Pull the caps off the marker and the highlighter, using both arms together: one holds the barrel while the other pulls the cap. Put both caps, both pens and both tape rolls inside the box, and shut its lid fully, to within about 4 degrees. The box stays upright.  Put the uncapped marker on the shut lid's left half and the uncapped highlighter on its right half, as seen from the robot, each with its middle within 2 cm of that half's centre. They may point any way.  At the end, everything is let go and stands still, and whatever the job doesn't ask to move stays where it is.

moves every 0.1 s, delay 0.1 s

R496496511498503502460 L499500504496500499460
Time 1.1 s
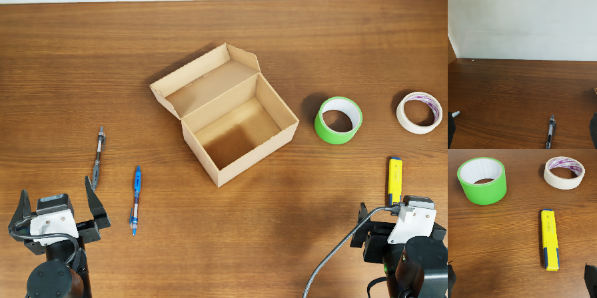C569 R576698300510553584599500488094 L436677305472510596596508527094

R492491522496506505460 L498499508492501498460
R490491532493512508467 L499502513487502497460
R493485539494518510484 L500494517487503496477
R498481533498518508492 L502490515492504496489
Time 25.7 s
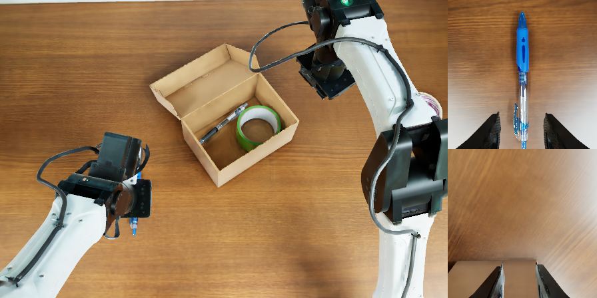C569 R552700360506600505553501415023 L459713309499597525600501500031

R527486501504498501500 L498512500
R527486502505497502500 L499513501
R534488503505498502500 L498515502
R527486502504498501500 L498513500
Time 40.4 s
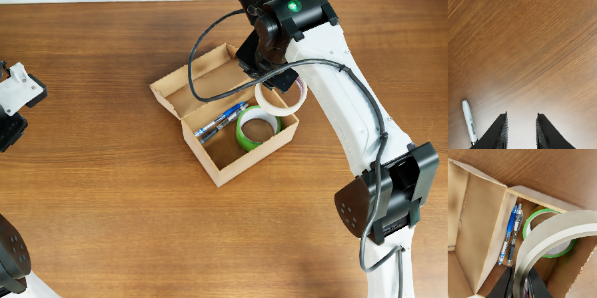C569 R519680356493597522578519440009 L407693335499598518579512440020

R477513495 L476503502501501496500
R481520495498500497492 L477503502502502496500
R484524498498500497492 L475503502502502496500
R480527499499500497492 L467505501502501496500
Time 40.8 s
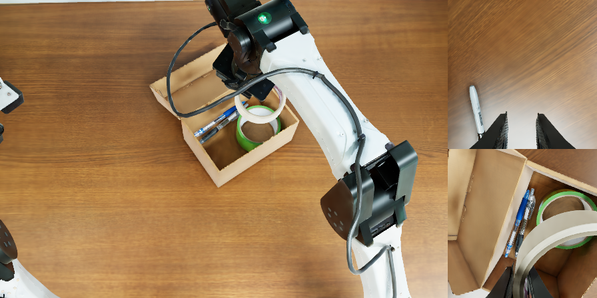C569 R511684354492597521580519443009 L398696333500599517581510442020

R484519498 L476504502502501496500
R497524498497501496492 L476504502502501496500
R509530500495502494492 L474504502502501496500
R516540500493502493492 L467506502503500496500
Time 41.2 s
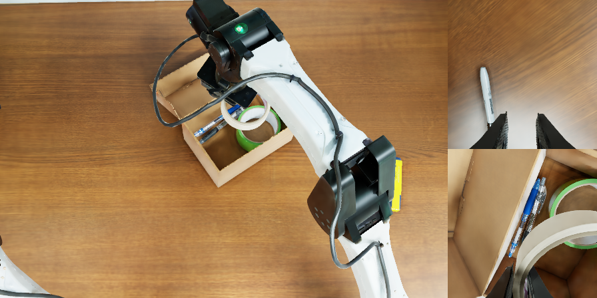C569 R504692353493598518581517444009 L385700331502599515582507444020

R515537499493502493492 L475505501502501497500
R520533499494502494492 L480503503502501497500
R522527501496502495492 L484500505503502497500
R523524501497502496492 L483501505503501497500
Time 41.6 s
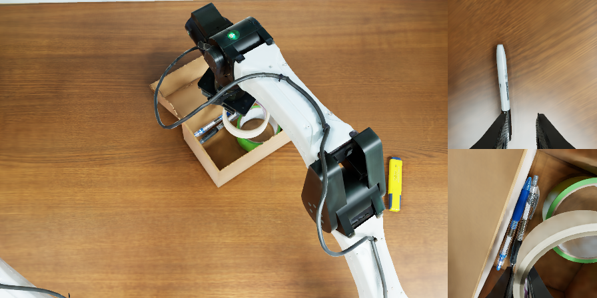C569 R506702353497599513581510443009 L375703329502599514583506445020

R522519501498502496492 L485502503503501497500
R519515500498501496492 L489501505503501497500
R516508499499501497492 L495498506503501497500
R514506500 L497498507503501496500
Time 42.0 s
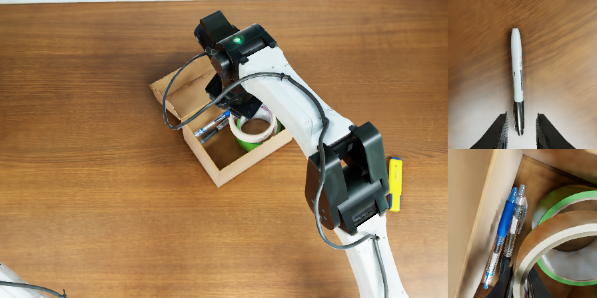C569 R509708353498599511581508441009 L370705328503599513584505446020

R514506500 L498500506503501496500
R513504501501500498492 L497502506502501496500
R513504501 L497503505502501496500
R513503500 L497502505502501496500
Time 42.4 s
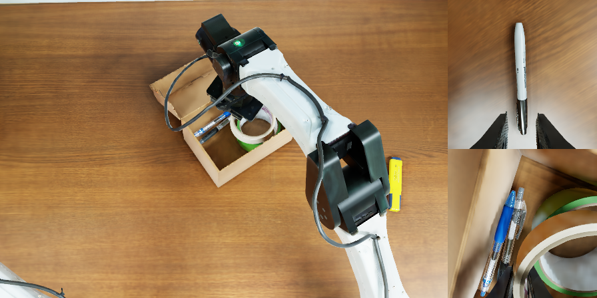C569 R509711353498599511581508442009 L367706327504599512584503446020

R513500501 L498501505502501496500
R512498501 L500499506503501497500
R512498501 L501497507503501498500
R512498501 L503496507503501498500
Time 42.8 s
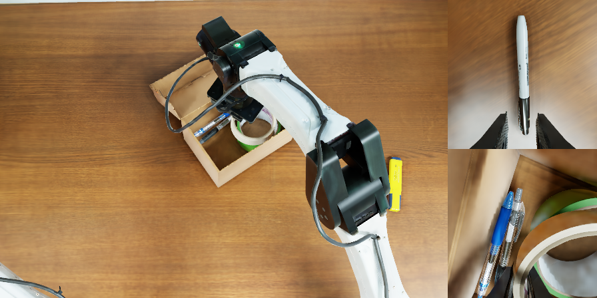C569 R510712353499599511581507442009 L366708327505599511584502445020

R512498501 L503496508503501498500
R512498501 L503496508503501498500
R512498501 L503496508503501497500
R511498501 L503497506503501497500
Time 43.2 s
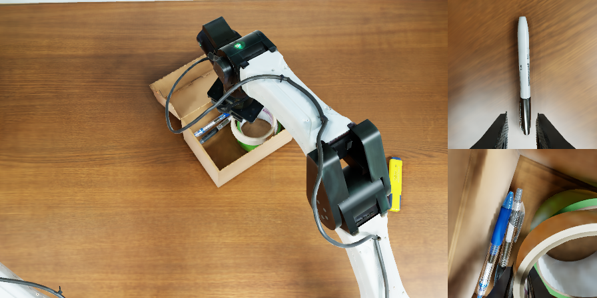C569 R510712353498599511581508442009 L366708327505599512584502445020

R509498501 L503499505502501498500
R506498500 L502500503
R505498499 L501500502
R505498499
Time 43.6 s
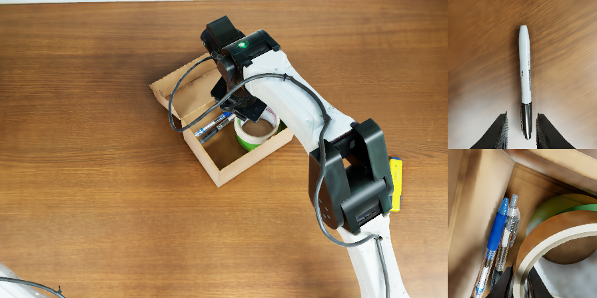C569 R511712354499599511581507442009 L366707328507599514583502445020

R504498499
R503498500
R502498500
R501498500
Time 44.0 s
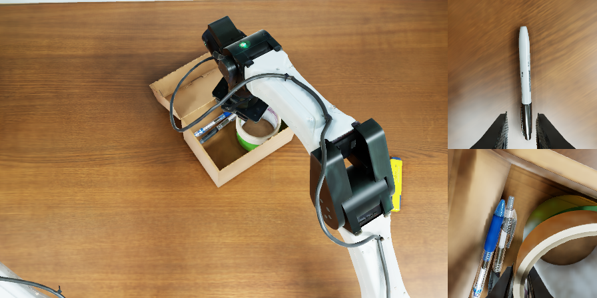C569 R512712354500599511581507442009 L366707328508599514583501445020

R501498500
R501498500
R500498500
R500498500
R499498500
R499498500
R499498500
R499498500
R498498500
R498498500
R497496501501500501526 L500500499500500500511
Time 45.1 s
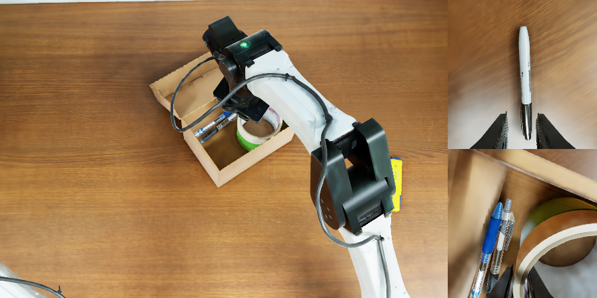C569 R513712354501599511581506442009 L366707328508599514583501445020

R497493502501500502526 L500500499500500500511
R495479502502499502518 L500501499500500500506
R493464503503499503500
R490451501505498506500 L502504499
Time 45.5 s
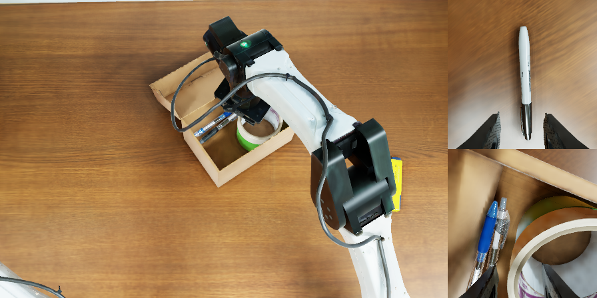C569 R514710353502600510581504442032 L366707328508599514583501445031

R486445500507496508500 L503508499
R485445493506495508500 L505512498499500498500
R484460495505495508500 L505509497
R483476482502490510500 L504511499
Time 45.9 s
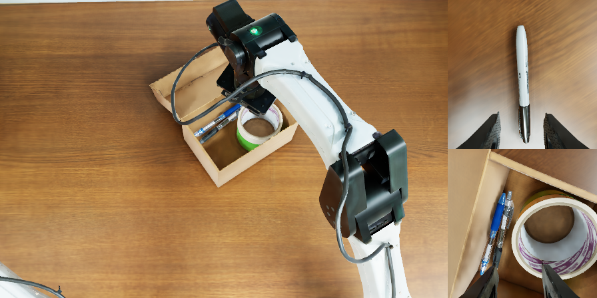C569 R514695352499599515581510442032 L367708328508599513583501445031

R482488468499486513500 L505515500
R482494463497485512500 L504514500
R478493459498482515500 L506516500
R474493457500479518500 L506518502
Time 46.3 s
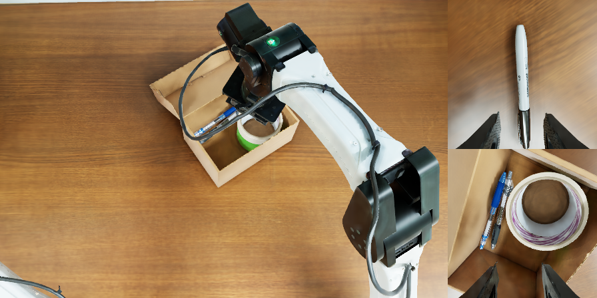C569 R514690344489598516584518448032 L367711328508599514583501445031

R476495464499482514500 L507517501
R475492463499481515500 L508517501
R473492460500479517500 L508519502
R477495465498482514500 L507517501
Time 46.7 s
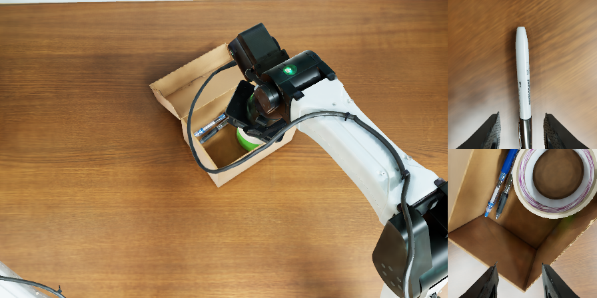C569 R512688336476596516586528458032 L367714329508599514583501444031

R475491462499480516500 L508518500498498498500
R474491460500479518500 L507519500498498498500
R477494464499481515500 L507517500498498498500
R476491462499480516500 L507518500498498498500
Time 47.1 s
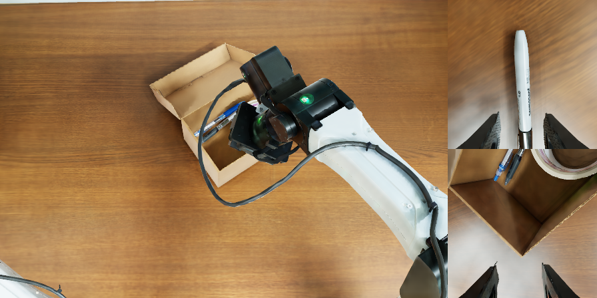C569 R509686324460591512587541472032 L368717329508599514583501444031

R475491461500480517500 L506517500
R478493463499482515500 L506515500
R478491466500482515500 L506515499
R479492470500483514500 L506514499
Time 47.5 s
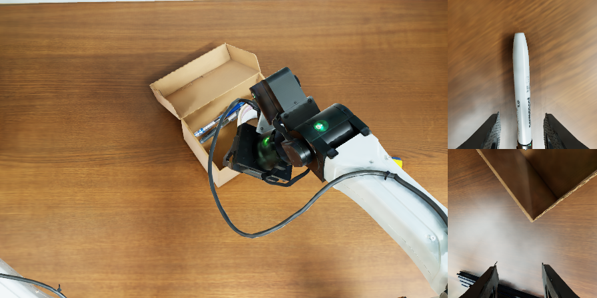C569 R506683315448585508583553484032 L368720330508599514583501445031

R480494469499484513500 L506513499
R481494473499485512500 L506512499
R483494477499487510500 L506511499
R483494481499488509500 L505510499
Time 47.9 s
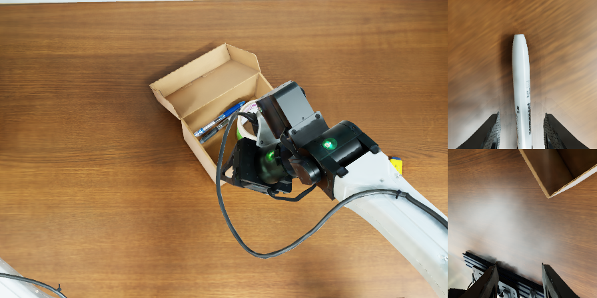C569 R504682308440580503579560492032 L368722330508599514583501445031

R484493483500489509500 L503510499499498499500
R484493483500489509500 L502509499
R485492483500490509500 L502509499499498500500
R485492483500489509500 L501508499
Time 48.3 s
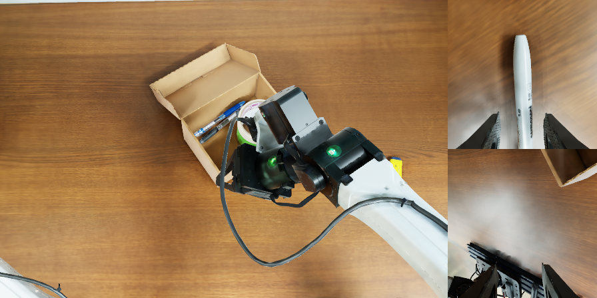C569 R503680306436576501576564496032 L368723330508599514584501445031

R486493484500490508500 L501508498
R486495487500491506500 L502508497
R487497489499492505500 L502507497
R488498490499493505500 L502507498
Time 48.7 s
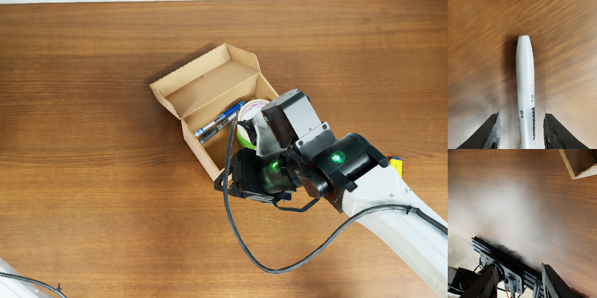C569 R502678304433574500574567499032 L368723330508599514584501445031

R488498491499493504500 L502507498
R489499491499493504500 L502507498
R491499493499494503500 L502506497
R494500497499497502500 L502504497
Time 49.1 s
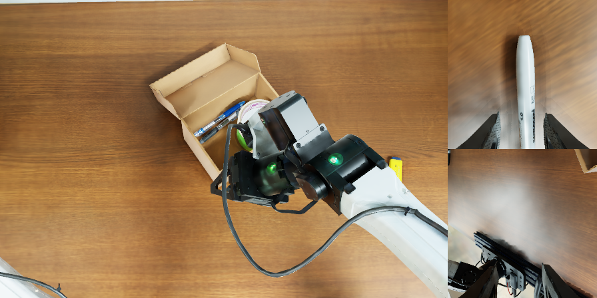C569 R501678302431572497572569502032 L368724330508599514584501446031

R496501499 L501502499
R498502500
R499503501
R499503502
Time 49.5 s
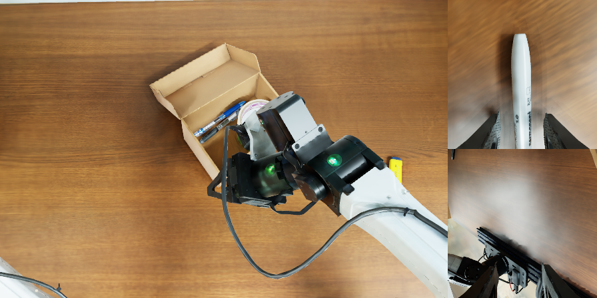C569 R500677301430571496571571503032 L368725330508599513584500446031

R499503502
hold
hold
hold
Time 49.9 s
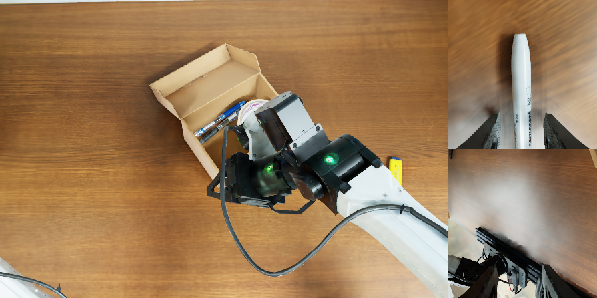C569 R499678301430571495571570503032 L368725330508599513585500447031

L500500500500500501470
L500500500500500501470
L502501498500500500490
L502500498500500499491
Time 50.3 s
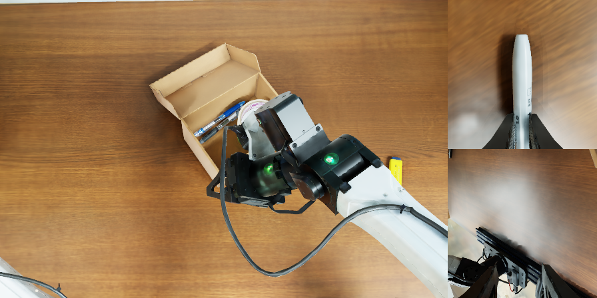C569 R499678301430571495571570503032 L368725330507599514585501447011

L502500498499500499491
L501493500500500500491
L498485502501500501491
L505468502501500500491
L512451501500500499491
L520449504502498499491
L526450507505496500491
L535455504504495498491
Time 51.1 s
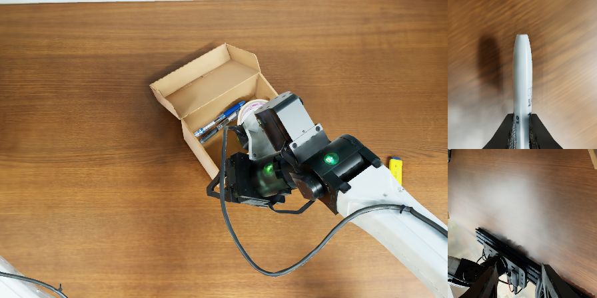C569 R499678301430571495571570503032 L374720328513599508585493448011

L532466500503495496491
L535473499502494494491
L539475497502494493491
L545473497502493492491
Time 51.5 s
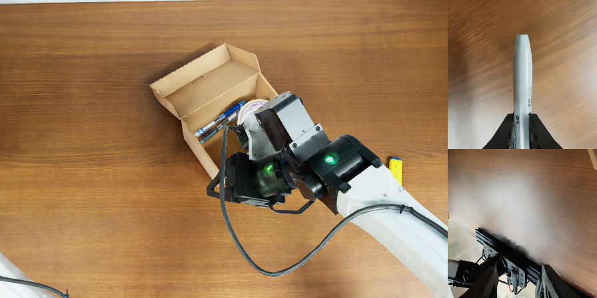C569 R499678301430571495571570503032 L384715327517598507587489452011

L537472500504494494491
L536471501504494493491
L539472499503493493491
L545472498503492492491
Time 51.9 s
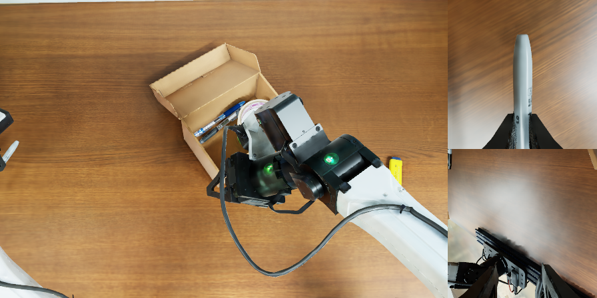C569 R499678301430571495571570503032 L396712325523597506589481457011

L536474501504494494491
L535473501504493493491
L538474499503493492491
L545474498503492491491
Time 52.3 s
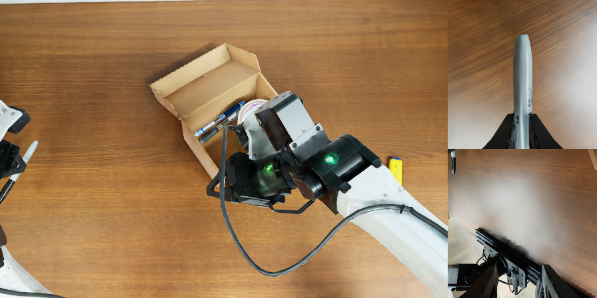C569 R499678301430571495571570503032 L407709323529595505589475463011

L535475500504494493491
L535475500504493493491
L538475499503493492491
L546474499503492491491
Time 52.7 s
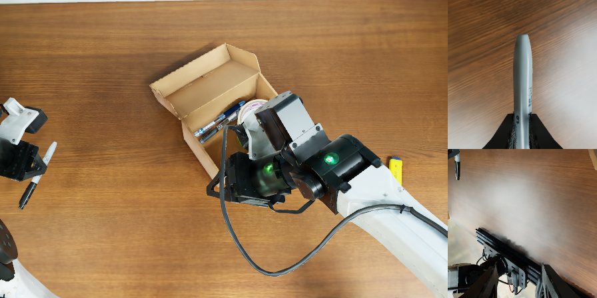C569 R499678301430571495571570503032 L419707321535593505590468469011

L535476502504494493491
L535477501504493493491
L538477499503492492491
L546476498503492491491
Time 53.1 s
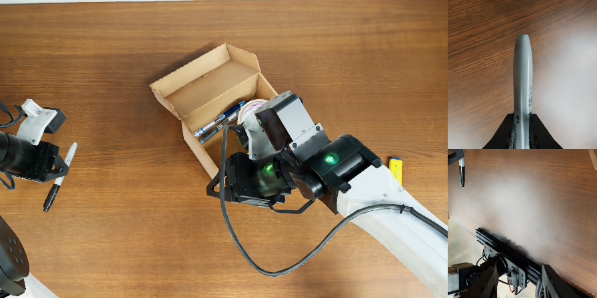C569 R499678301430571495571570503032 L430704319541591505589461475011

L535477501504493492491
L535477501504493492491
L538478500503492491491
L546477498502492490491
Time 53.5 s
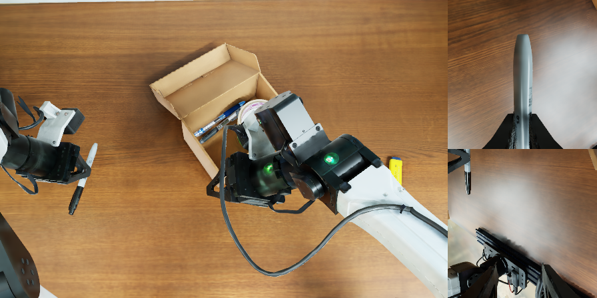C569 R499678301430571495571570503032 L442701318546589506588456481011

L535478500503493491491
L535478499502492491491
L538479498502492490491
L546477496502492489491
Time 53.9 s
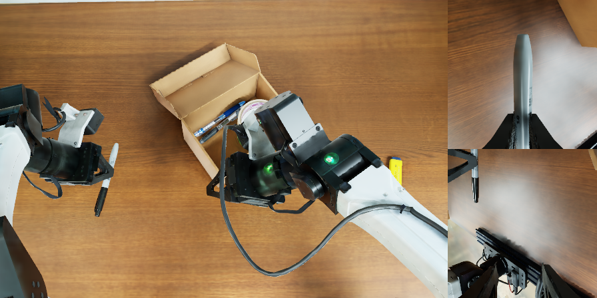C569 R499678301430571495571570503032 L453699317551586508586450487011

L535478498502493491491
L535478497501493490491
L538479497501492490491
L546478494500492489491
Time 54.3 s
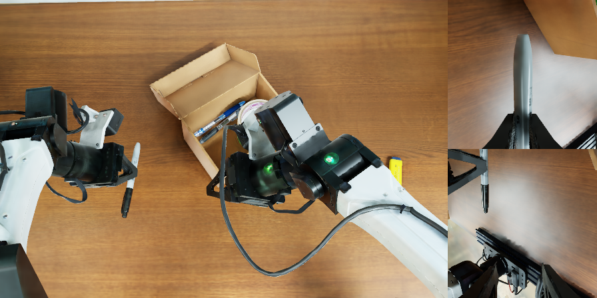C569 R499678301430571495571570503032 L464696316555583511583445491011

L535479494500493490491
L532480494499492490491
L530482495499493490491
L532481494499494491491
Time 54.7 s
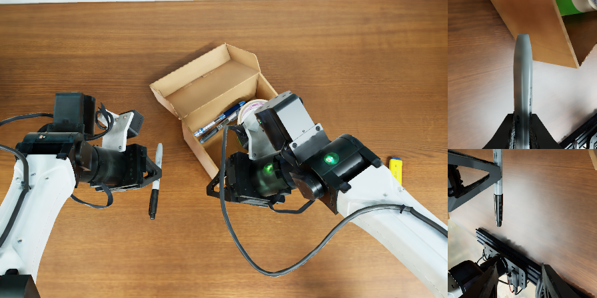C569 R499678301430571495571570503032 L475694315560579514580440497011

L528481495499495491491
L519483496500496493491
L515483497501496494491
L514483498502497494491
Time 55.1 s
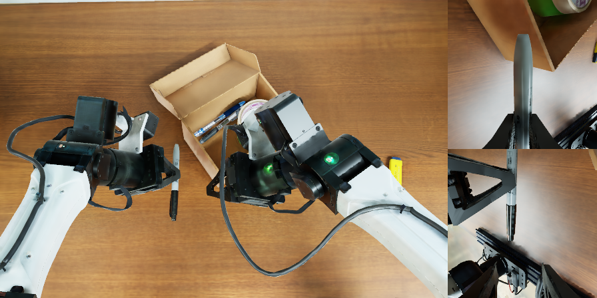C569 R499678301430571495571570503032 L483693314563576515577436503011

L514482499503498494491
L512483499503498495491
L512483498503498495491
L512483498503499495491
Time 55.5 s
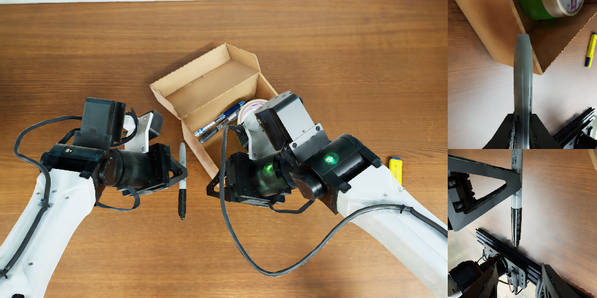C569 R499678301430571495571570503032 L486691314564575517575434505011

L511483498503499495491
L509485499503499496491
L507485498503500497491
L504486498504500497491
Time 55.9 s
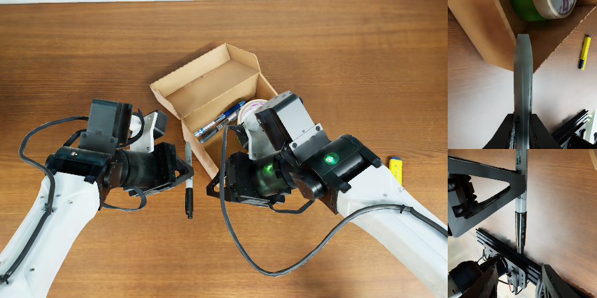C569 R499678301430571495571570503032 L489690314566573518574433507011

L503487499504501497491
L502487499504501498491
L502487499504501498491
L502488499504501498491
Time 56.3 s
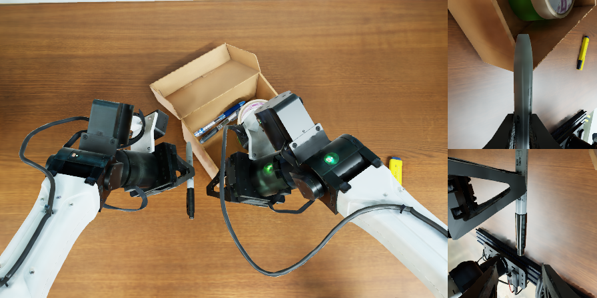C569 R499678301430571495571570503032 L489689314566573519573432507011

L502492499503501498491
L502496499
hold
hold
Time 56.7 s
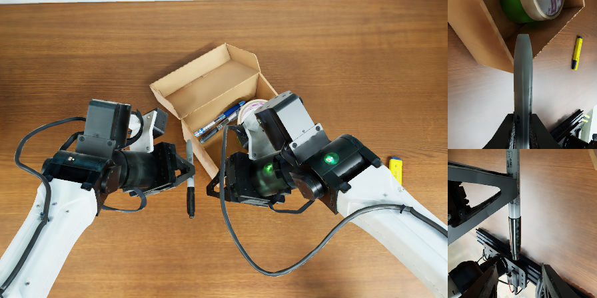C569 R499678301430571495571570503032 L489687314567571521572431505011

hold
hold
hold
hold
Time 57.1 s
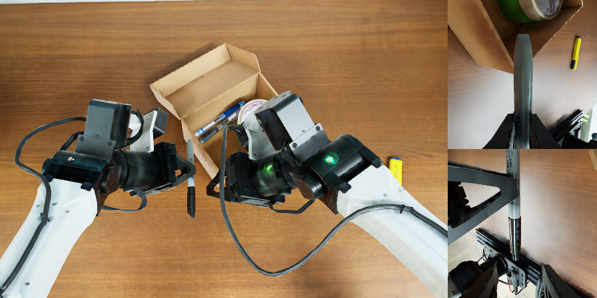C569 R499678301430571495571570503032 L490687314567571521572430504011

R493509497500499500515
R487516494499499500515
R489520492497499498508
R493526491495500496500
